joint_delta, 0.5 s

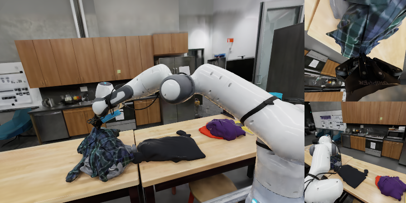R joints 40 55 7 -57 -8 141 3, 636 624 212, 32 32 -89, -70 71 1, 10. Camera -208 434 566, 94 -23 -26, -26 -96 -9

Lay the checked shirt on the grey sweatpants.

R501514495517498495503538
